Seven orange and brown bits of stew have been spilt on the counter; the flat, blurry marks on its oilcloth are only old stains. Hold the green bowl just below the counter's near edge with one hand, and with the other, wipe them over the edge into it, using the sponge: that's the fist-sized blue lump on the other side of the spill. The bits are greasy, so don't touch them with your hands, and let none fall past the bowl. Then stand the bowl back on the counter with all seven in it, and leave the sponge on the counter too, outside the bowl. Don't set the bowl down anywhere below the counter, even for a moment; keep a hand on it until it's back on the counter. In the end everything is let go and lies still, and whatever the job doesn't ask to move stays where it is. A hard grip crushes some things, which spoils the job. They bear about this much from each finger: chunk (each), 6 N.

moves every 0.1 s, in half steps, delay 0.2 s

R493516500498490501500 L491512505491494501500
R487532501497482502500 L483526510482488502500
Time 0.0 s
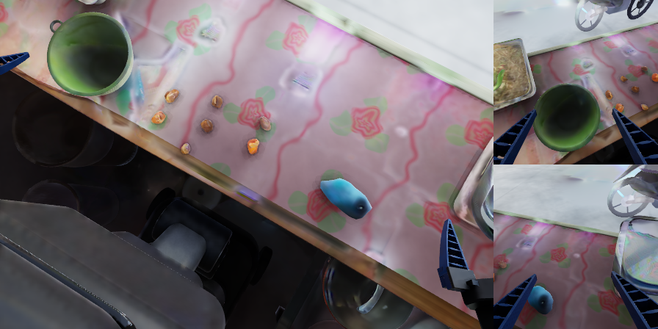C584 R583611238511555583599504485101e537608143 L393614318565557551562499422101e343603229

R478552502495472503500e506480487 L473542517472480503488e471438499
R471564502495464503500e513470487 L465552519465474505488e464420506
R471580494490462506494 L460562515459474506485
R468578498491460505494 L462560518461474505491
R470572504493460504493e534478517 L463556520462474507488
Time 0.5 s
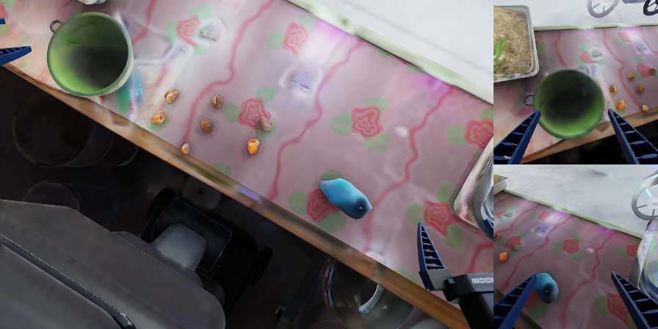C584 R577625238487559580599505513099e540605143 L386624323554571545576482438086e338592232

R468572505494460506500e540468520 L463556520462474507491e485436552
R468576498491462505495 L463556520461474505487e489434558
R468574498491460505500 L461558517461474505491
R470568504493460504500 L462556518463474504488
R471566506493462504500e543484558 L466554521463474504492
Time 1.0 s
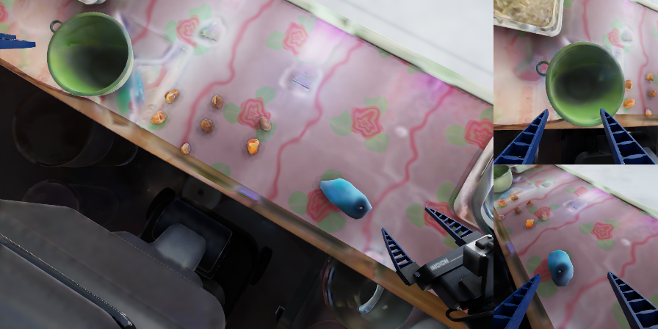C584 R567646237454562563585510552090e549601152 L375640328540588527590468471063e335578248

R477554505495468503500e536478548 L471544518470478504491
R486544499492476502500 L479532515476484503495e514466557
R492520502496488500500 L491516508487492501500e508476533
R499504503 L495504503
hold
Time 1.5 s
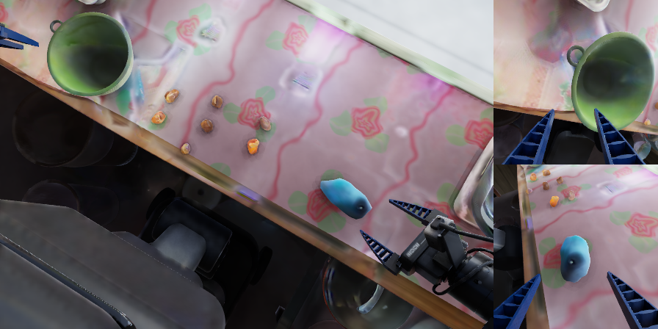C584 R563657238441564549572514568090e555600162 L370649332535593513594466492053e337573260

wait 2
R484516512 L508522505
R470534523 L514544508
R457546529 L519554507
R454546533e497506502 L520554509
R459538532e502498503 L519548507
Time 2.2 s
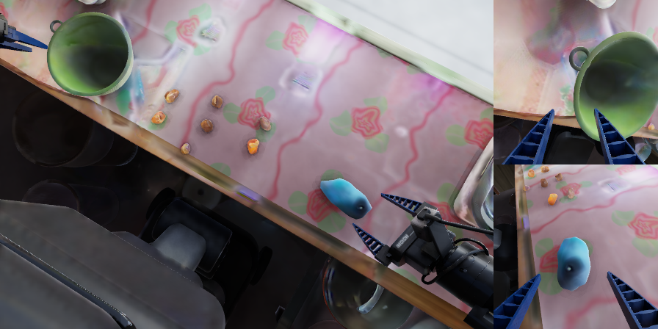C584 R558663242441564549572513568090e555602163 L372656333535593513594466492053e338574263

R466534521 L517542508
R481518514500500500460 L510524505500500500460
R491506508501500502460 L504508502500500500460
R498502501501500502460 L499502503502500499463
R498500501500500500460e506488499 L499502503502500499482
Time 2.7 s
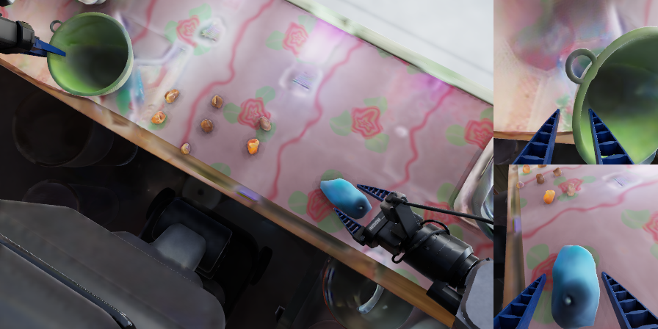C584 R552669247441564550572514568057e554604164 L375665334535593513594466492019e340577266

R498500501500500500460e508486498 L501502502500498500491
R499500498500500500460 L500502500500498500491
R500500500500500500460 L499500498500500500491
R500502500500500500460 L499500498
hold
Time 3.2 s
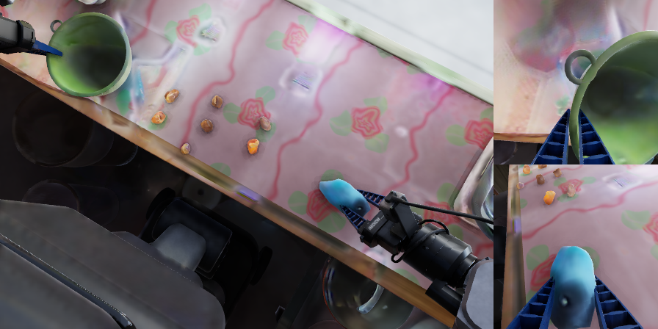C584 R552669247441564550572513568042e555603164 L375665334535593514594466492010e340577266

hold
hold
hold
hold
R498472504 L501480486
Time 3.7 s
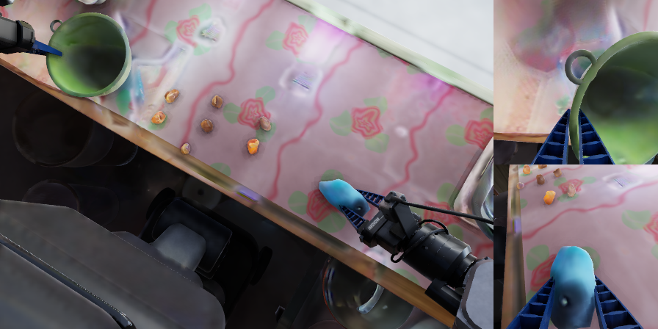C584 R551669247441564550572514568042e555602163 L375665334535593514594466492010e339576265

R493444507 L499458472
R460442531 L494468433
R428456551 L491488398501496502492
R407478562500494500490 L484500378498494501492
R402492569502492499490 L488496381500496500492
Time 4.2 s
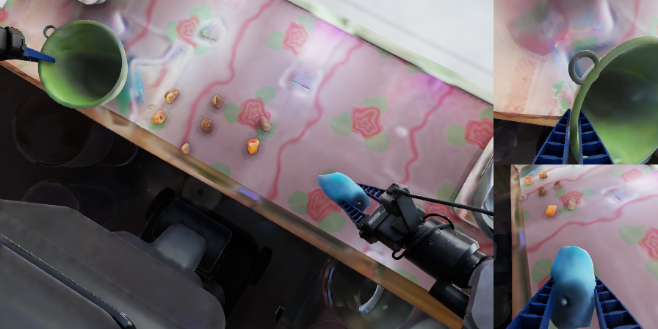C584 R544659254442564550573514567042e556599164 L375660321535593514594466494010e337573253

R397494577503494501490 L488498381
R397494577 L488498381500496500492
R397494577503494501490 L487498383500494500492
R394492576503494501490 L488500381500494500492
R395492578503494501490 L490512384500494500492
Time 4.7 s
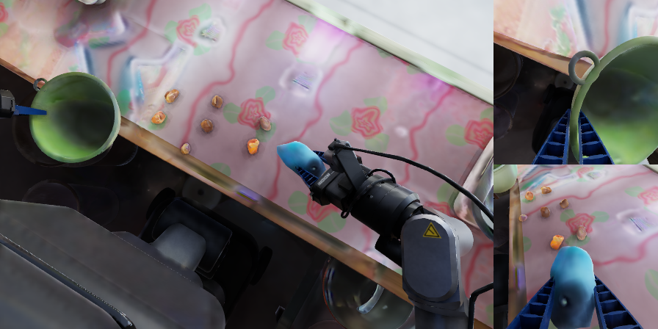C584 R520659272441565548571514569042e556605175 L372659289534593515594466497010e338572221

R394492576504494502490 L489524387500494500492
R397492577504494502490 L497558406e552522417
R399492576 L502586426500494500492e541544444
R397492577 L511606460
R397494577500496500490 L513616483
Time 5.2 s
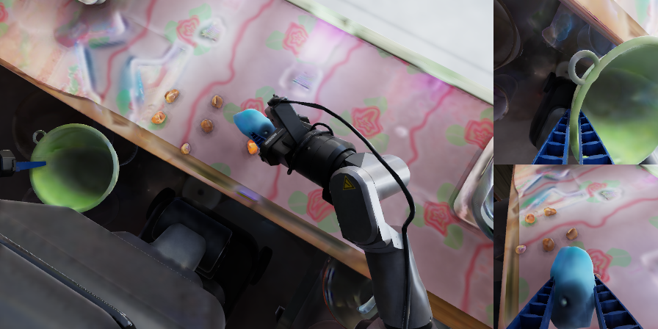C584 R495659292439564547569514571042e550613195 L370671263533593516594467499010e348575198

R399494576500494500490e439524596 L521618499
R399494576e431518591 L525616503
R396494575 L557584528501498497492
R398494574501496502490 L586554553501494497492
R415494561 L604520570503496498492
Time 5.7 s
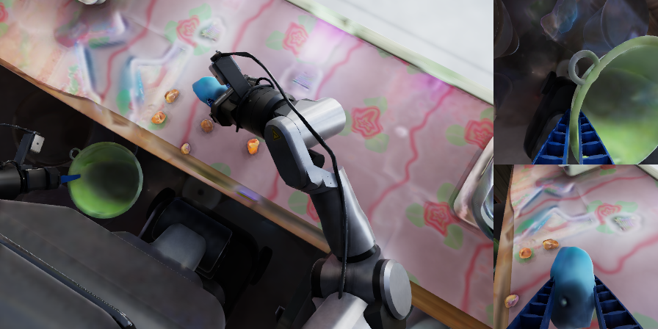C584 R470659312438564546568514572041e537617217 L375699261532593516594467503010e352594200

R435496547 L607500571503496498492
R465498524 L590492562503498498492
R486496508 L571494548502498496492
L538496528e519532512
L516498511e513516502
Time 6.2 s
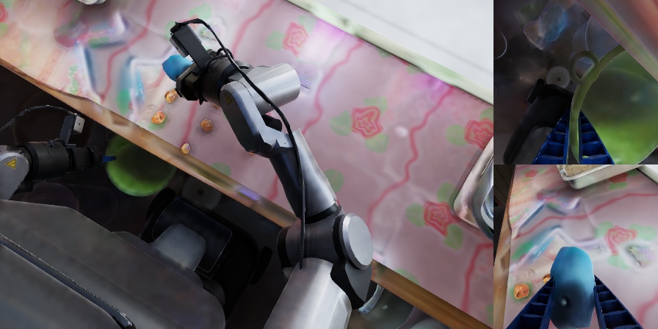C584 R457658321437564545567514573041e526616230 L397701276532593518594466507010e356609206

R497498499 L501500506
L501498506
L500498504
L500500504
L502500503
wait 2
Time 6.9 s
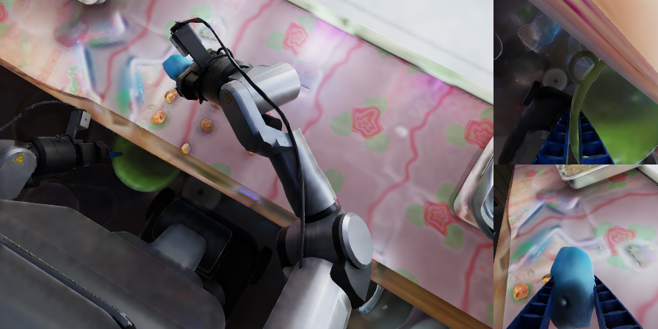C584 R457658321437564545567514573041e526616230 L399701277533593519594466507010e358612207

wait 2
R499520498
R499538498
R501552495
R500552496
R485532476
R471512457
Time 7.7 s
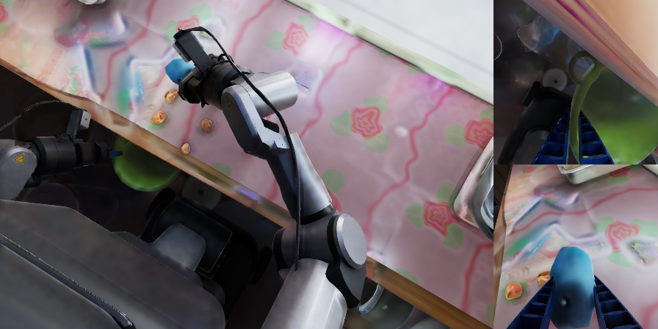C584 R456666321437563545566513574041e525618228 L399701277533593519594466507010e358612207

R457504437e518516468
R451506427e518518464
R449508421
R447506420
R449508421
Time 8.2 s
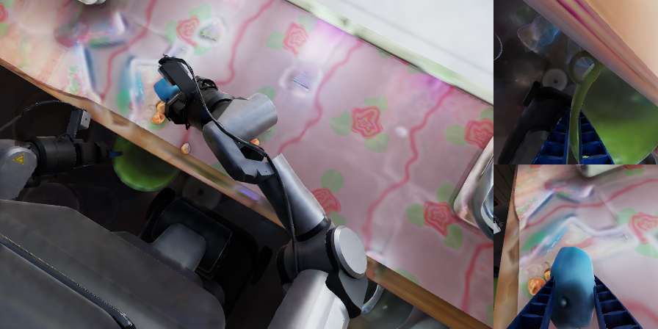C584 R446667307438563546567513573041e525623221 L399701277533593519594466507010e358612207

R450508423
R456510431
R457510437
R462510441
R462510441
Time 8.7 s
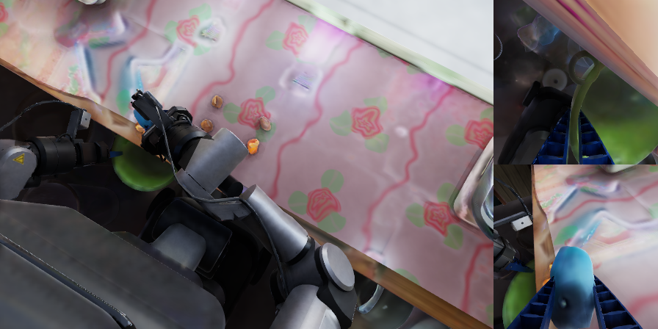C584 R435666292438563547567512573041e522629212 L399701277533593519594466507010e358612207

R462510441
R461512440
R464512440
R467510445e490510480
R489476478e505496504
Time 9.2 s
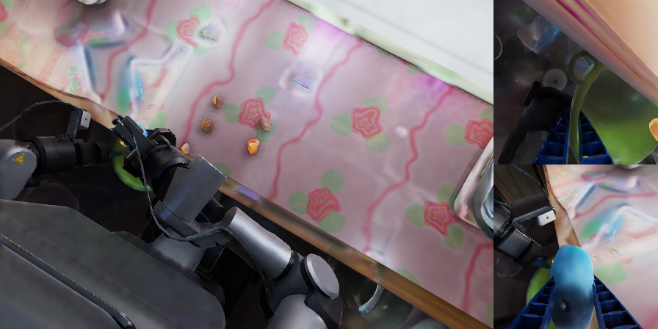C584 R426668279438564545567513573041e519633207 L399701277533593519594466507010e358612207

R512452500
R556450538
R588460556
R613480574503504498490
R617494576503504498490
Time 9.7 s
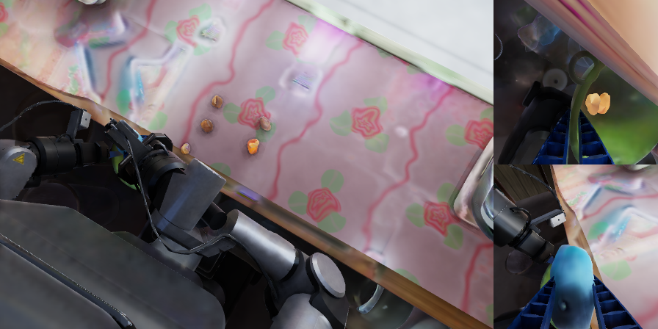C584 R433659281436564544566515574041e524630208 L398701277532593519594466507010e358612207

R622504578500506496490
R621502579501506497490
R621500579
R624502577e527470514
R620500577e514476519
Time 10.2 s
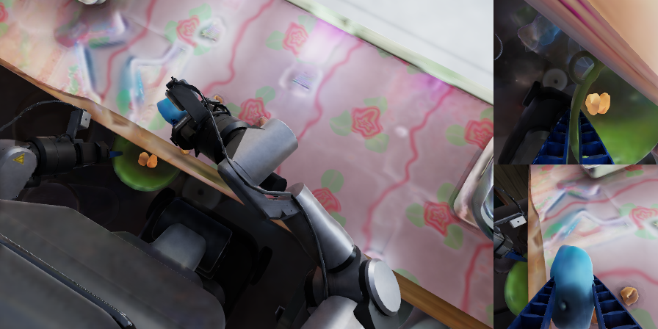C584 R461658299437563545567515573040e538619212 L398701277532593519594466507010e358612207

R615500573499506498490
R592500559
R572498545
R537500522
R512498509
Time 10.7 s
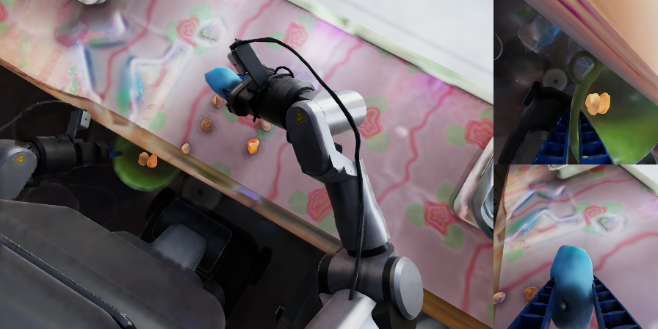C584 R487658315439564547569514571040e542613217 L398701277532593519594466507010e358612207

hold
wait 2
R500520500500502500490 L516500492
R500538500 L532500483
R499552494498504501490 L551500471500504500492
R500552496 L560500464
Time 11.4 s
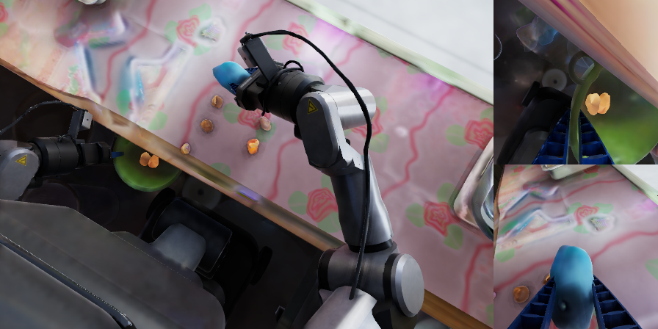C584 R488661316439564548569513571040e541614218 L402701276533592519594465507010e360613206

R484534477 L569500460
R471512459 L569500460498502501492e518504487
R456502443 L556500466e501498497
R452504433 L543500474500506500492
R445506426 L519500486
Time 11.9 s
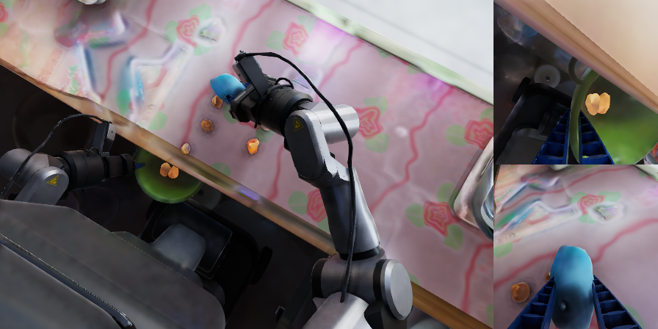C584 R482667310440563549571514569040e540618212 L418701267533593519594466505010e366615201

R445508426 L506500494
R442506425e486530446 L497500499e476492515
R444506424e481532446 Le472490519
R446506430 L496500500
R450506434
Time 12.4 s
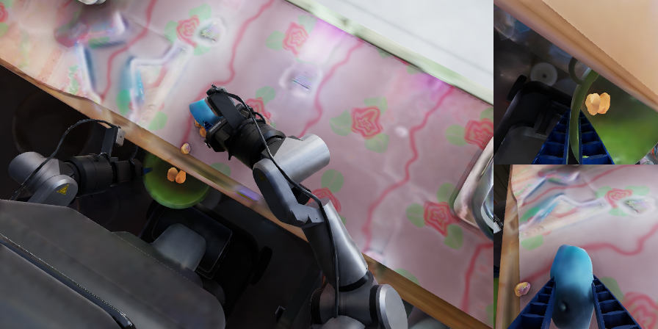C584 R469666293440563549571513569040e539623200 L421701265533593518594466505010e365615202

R454508439
R458508443
R459508445 Le481494514
R459508445 Le482494513
R458508443
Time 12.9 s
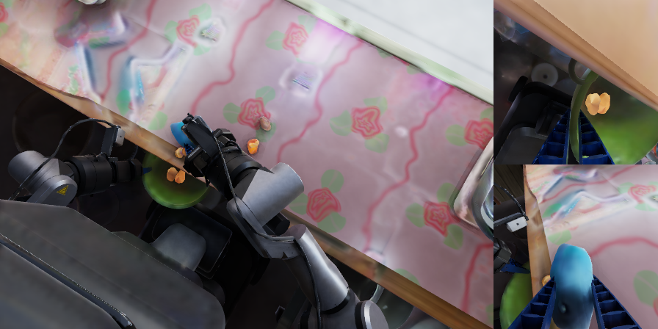C584 R459666281440563550571512569040e535628191 L421701265533593518594466505010e363614203

R458508443
R458508443
R458508443
R462508446e465514458
R463508447e466514460
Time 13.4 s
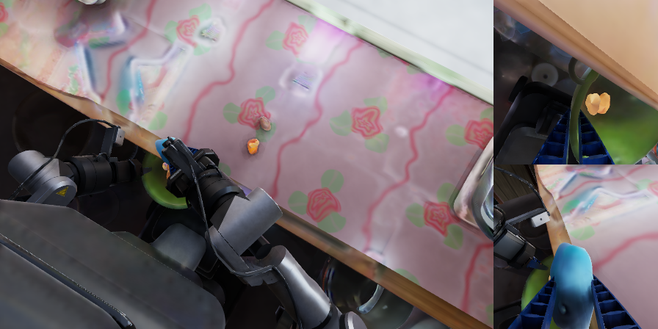C584 R450666270440563550571512569039e531631184 L421701266533593518594466504010e361614204

R489480474
R513448499
R564446536502502499490
R602460555503504498490 Le491498508
R629482569504506495490 Le491498508
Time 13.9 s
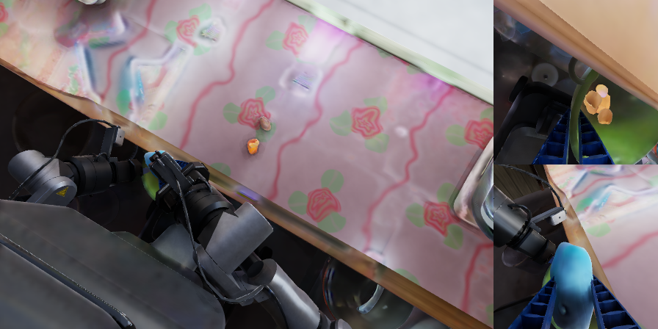C584 R451660265439563547570516570039e531630181 L421701266533593518594466504010e361614205

R632496570502508496490
R636502569501508497490e548460510
R633500569501506497490e539466514
R634500570502508499490
R633498569502508499490
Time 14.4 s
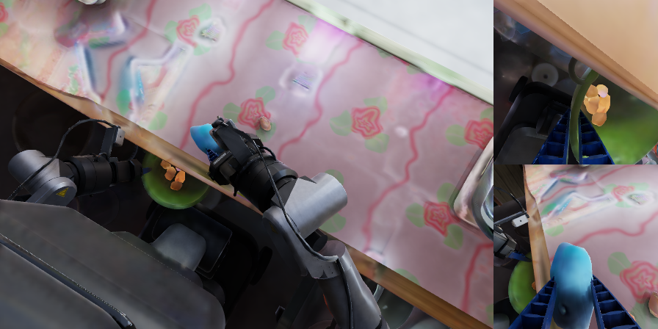C584 R482658282441564550572514567039e545620187 L421701266533593518594466504010e360614205

R632500567499508498490
R630498566499508498490
R603498554501506497490
R577496542502506499490
R537498522
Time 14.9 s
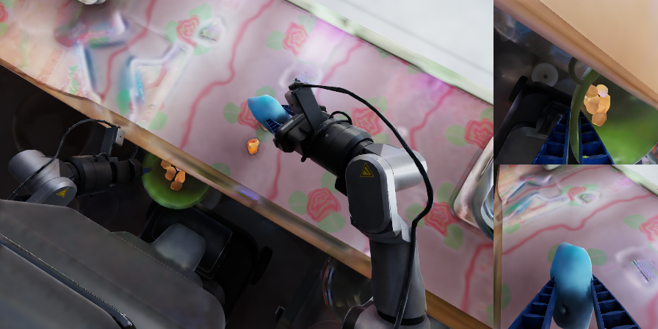C584 R514658297444564553576513564039e551614194 L421701265533593518594466504010e360614206

R514498508
hold
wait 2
R501510502497498495490 L517500494500504500492
R503520501494496490490 L537500487500508500492
R501530502491494482490 L561498477499510498492
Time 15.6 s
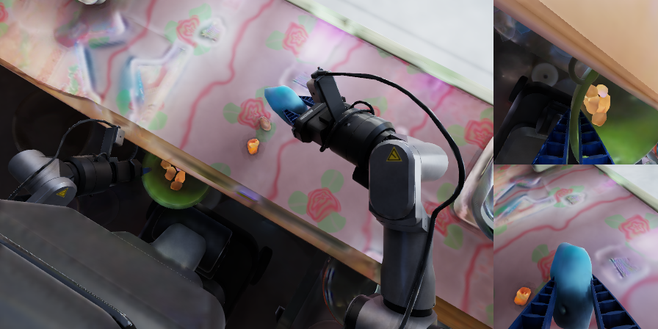C584 R519658300445565553577513563039e551612198 L421701265532593518594467502010e361615206

R504538502489494478490 L575498473499514498492
R499532503491494482490 L583498471499516498492
R501526502493494485490 L582498473501516497492
R483514484496496493490 L567500475499512498492
R467504469 L550500479499510498492e510522524
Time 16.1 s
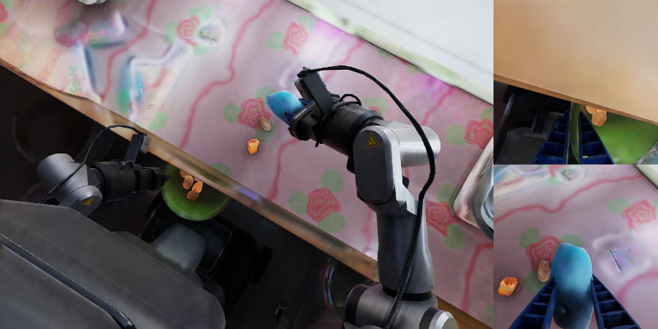C584 R519666301454576545575506566039e551611202 L439701259535593514594466490010e368621207

R452504448 L528500488e492512529
R445506437 L507502496
R440506433
R441506430
R438508430 Le492502514
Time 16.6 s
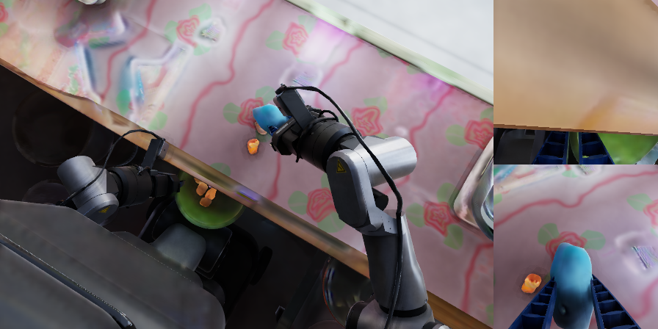C584 R508666290455577545575505566039e551613194 L446701257536592512593465486010e370624210

R437508428e486520450 Le491502515
R435508425e481522450
R433510424
R436510429
R439510432
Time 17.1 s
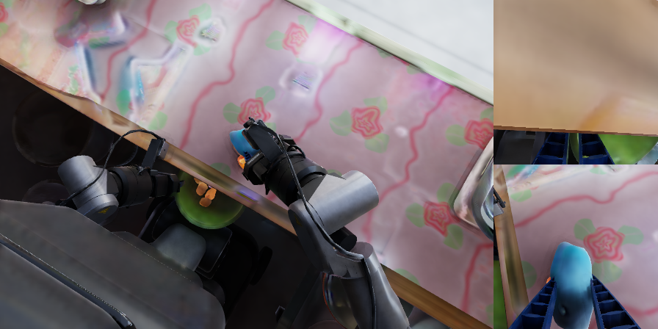C584 R494665275456576547575503566038e549616183 L446701256536593512593466486010e369624211

R445514433494498501490
R453516438492498502490
R450516437490498504490
R450516437492498502490
R448516434492496502490
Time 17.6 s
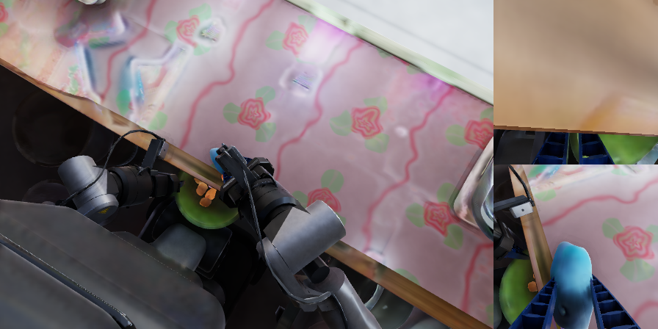C584 R483665265456576548575502566038e545620175 L446701256536593512593466487010e369624211

R448516434490498504490
R449516435490498504490
R450516437489498505490
R474494453489498505490
R495474473490494506490
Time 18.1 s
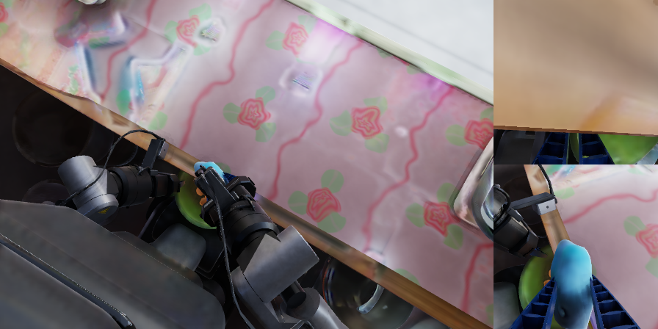C584 R474665255457576549576501565038e541622169 L446701256536593512593466487010e369624211

R513474502
R511490507
hold
hold
hold
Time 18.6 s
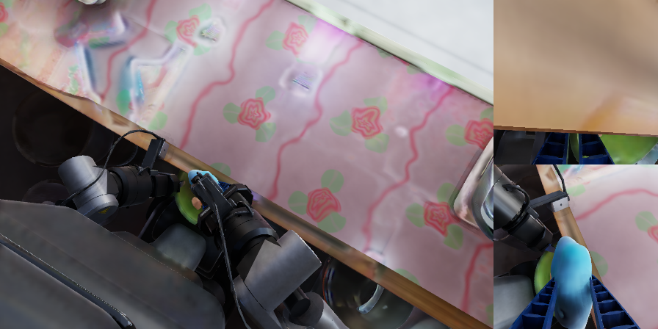C584 R474662252453577543574507567038e543620170 L446701256536593512593466487010e368624211

R524498504497496499490 L476500510500494500492
R547500509492494498490 L450500521500490500492
R581504521489494493490 L410500534499486503492
R593504523488490491490 L391500541499482503492
R601502527489490490490 L379500544499482503492e450444491
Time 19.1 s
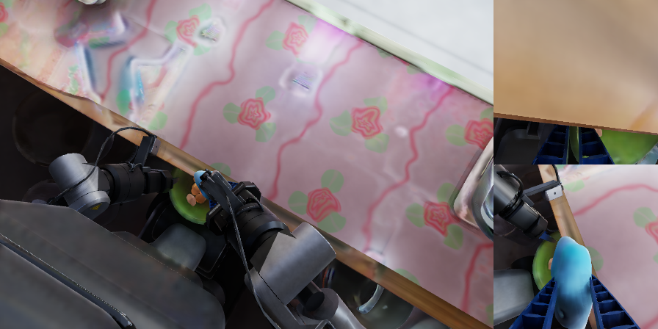C584 R483662252451580534569512571038e549614173 L434701262535592514593465494010e361618212

R600502526488490491490 L380500541499482503492e454442493
R600502526486492492490 L370504525500486504492
R600502526486492492490 L370504509499492503492
R597502525486490492490e527454544 L368506487498498504492
R597500525487492494490e526452547 L369506477e456408508
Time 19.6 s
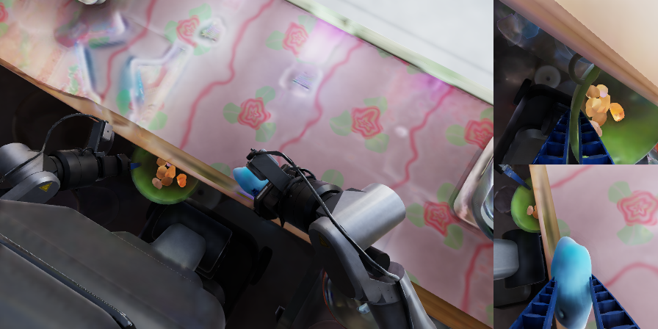C584 R505663257453586520562516576038e558604182 L407701269534592518593465504010e349603213

R585508521489492493490 L370506467498502504492e462408518
R569516517490494495490 L370504467498502504492
R531520509495498499490 L385470472498504504492
R509522504e508482509 L402438473498504504492
R500516500500500500540e510474505 L441408487e502394492
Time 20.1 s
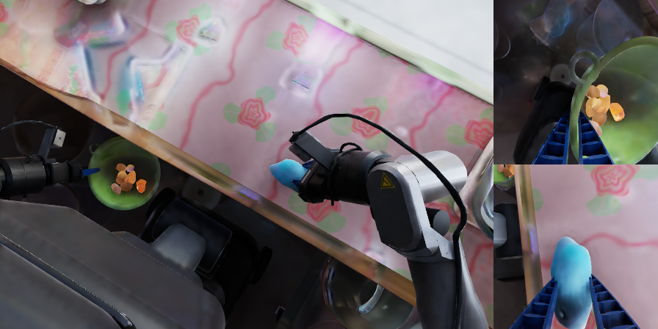C584 R524666261456589509558520579038e561598190 L377699264535592518594465500010e339578219

R508504498498500497540 L475388497497500502492
R514482496499500498540 L494378509
R518464496500500500522 L494380513499502503492
R528446497500500500507e517450494 L505396544
R535434495e517438494 L518414568501502502492
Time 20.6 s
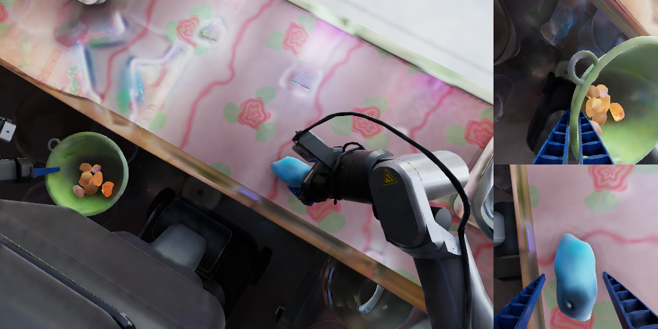C584 R525664260456589509558521579084e563592191 L370671264534593516594466498010e339554221

R536442497 L533446592e491482562
R528454497 L542474603
R516476500 L547490612
R508492502 L547498615
Re504474500 L547500615
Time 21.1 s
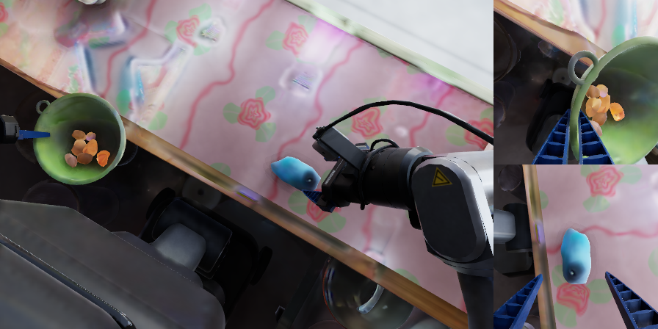C584 R532651259456589509558521579085e566583189 L378659288534593516594466499010e340546235

Re505470501 L547498615
R506500499 L542504603
L537512592
L522522555
L508530521
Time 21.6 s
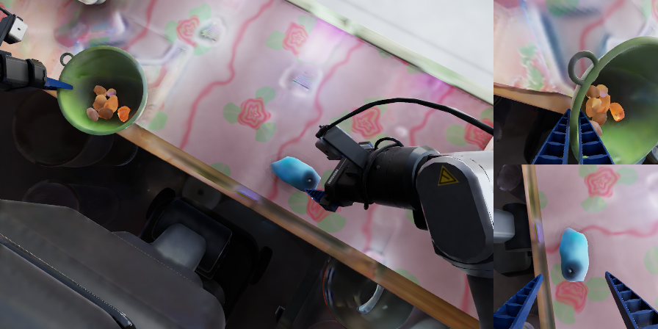C584 R532651260456589509558521579085e566579190 L389660315534593516594466498010e341549261

Re503482501 L497522499
Re503482501 L499506498
hold
hold
hold
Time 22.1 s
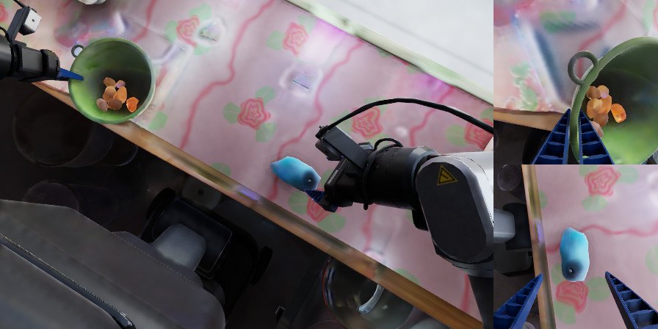C584 R532651259456589509558521579085e566578190 L391664318534593517594466498010e344551269

hold
L499500498498502501520
L499498498498502501520
L493480500500500500514
L485462498
L478442495
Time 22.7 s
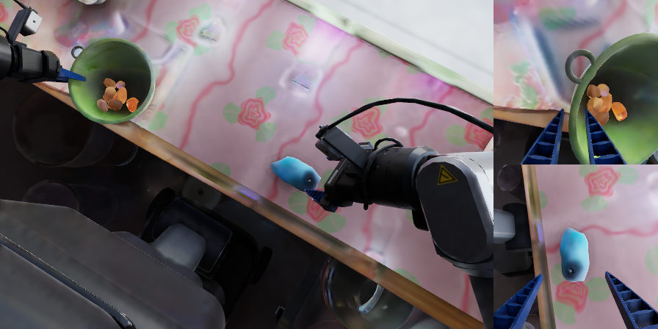C584 R532651259456589509558521579085e566578190 L390663317533593515594467497028e343550266

L477428493
L479436496
L485448498
L493470500
L501488502
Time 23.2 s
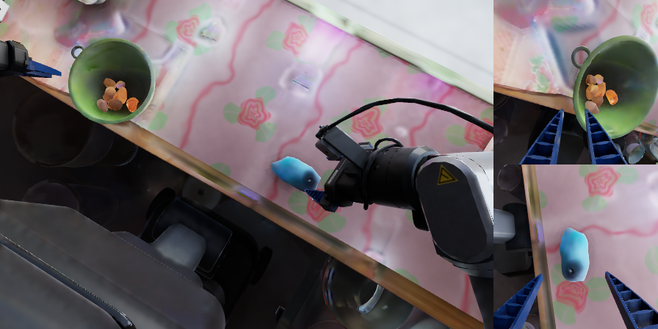C584 R532651259456589509558521579085e566578190 L384648315533593515594467497028e340549255

hold
hold
hold
hold
hold
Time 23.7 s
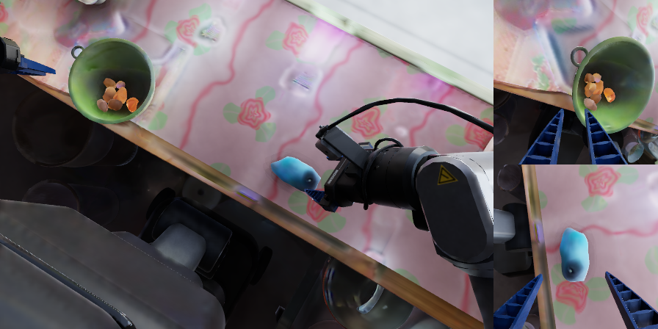C584 R532651259456589509558521579085e566578190 L384647315533593515594467497028e339549253

hold
hold
hold
hold
hold
